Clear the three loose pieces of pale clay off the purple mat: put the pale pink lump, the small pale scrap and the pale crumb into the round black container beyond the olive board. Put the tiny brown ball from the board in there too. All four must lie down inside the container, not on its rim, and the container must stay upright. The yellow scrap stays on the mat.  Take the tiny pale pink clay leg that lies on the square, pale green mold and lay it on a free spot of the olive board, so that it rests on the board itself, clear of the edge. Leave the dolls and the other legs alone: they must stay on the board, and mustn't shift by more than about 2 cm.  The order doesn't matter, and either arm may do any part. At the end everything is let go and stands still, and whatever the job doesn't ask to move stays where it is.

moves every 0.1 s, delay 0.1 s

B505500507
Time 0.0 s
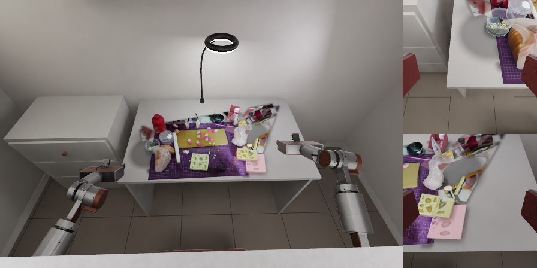C550 R604695394499567575600502500084e610658257 L392711372499569572600501501084e387661235 E500550

R501498501 L500497503 B510499510
L500497503 B514499512
L500498502 B518498514
B519498515
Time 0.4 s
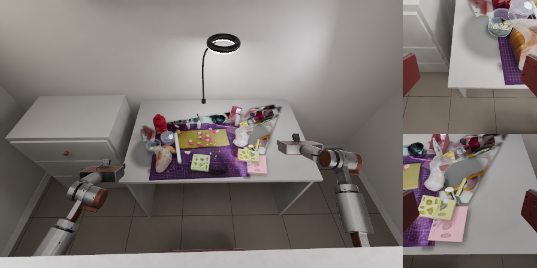C550 R603695396499567575600502500084e610658258 L391711372498569572600501501084e388661235 E500550

L500498501 B520497515
B520497515
B520497515
B520497515
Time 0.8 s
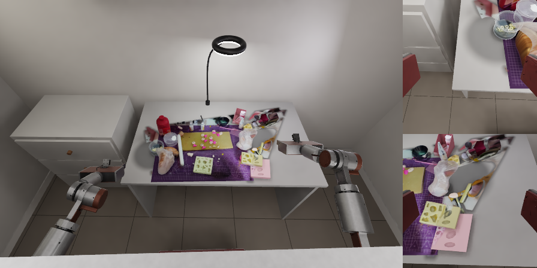C550 R604691395499567575600502500084e611654257 L392707371498569572600501501084e389657234 E500550

B519497515
B519497516
B519497516
B519497516
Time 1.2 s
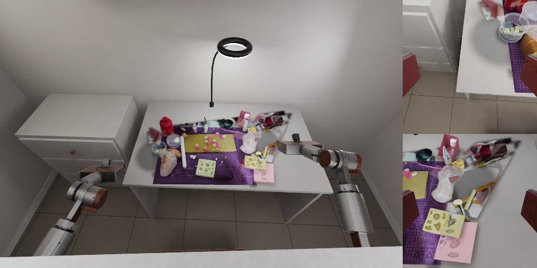C550 R605692393498567575600502501084e613656255 L393708368498569572600501502084e392658231 E500550

B520497516
B520498515
B520498515
B520498515
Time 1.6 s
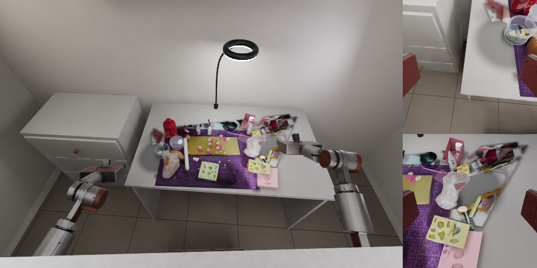C550 R602690395499567575600502500084e610653257 L390706371498569572600501502084e388656234 E500550

B519497516
B519497516
B519498516
B519498516
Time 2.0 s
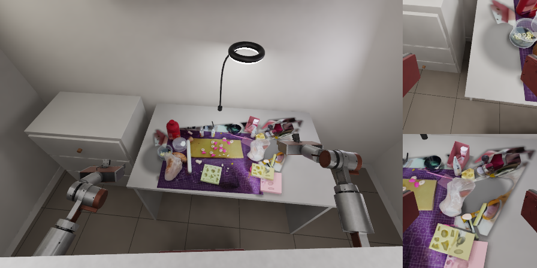C551 R604692395499567575600502500084e611655258 L392708373499569572600501501084e389658236 E500550

B520498515
B520498515
B520498516
B520498516
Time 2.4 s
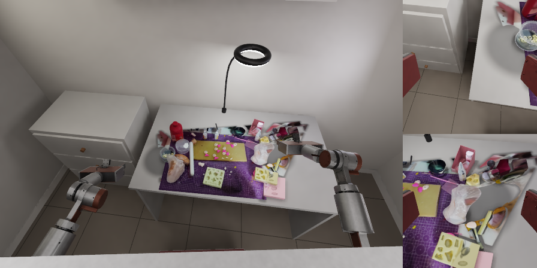C549 R606690400498567575600502502084e615653263 L394706374497569572600501503084e393656237 E500550

B519498516
B519498516
B519499515
B520499515
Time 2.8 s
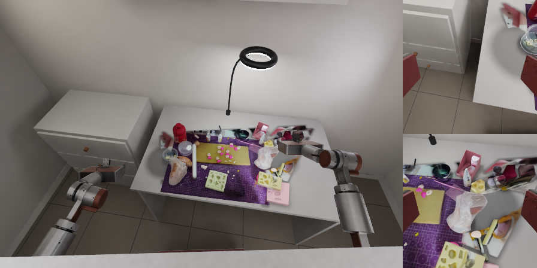C550 R601685400497567575600502502084e611648262 L390701372497569572600501503084e389651235 E500550

B520499515
B520499516
B520499516
B520499516
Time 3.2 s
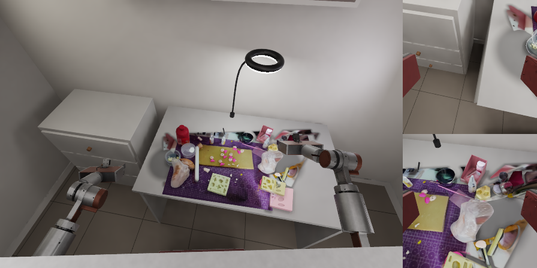C551 R604686396498567575600502501084e612650258 L392703370498569572600501502084e390652233 E500550

B520499516
B520499515
B520499515
B520499515
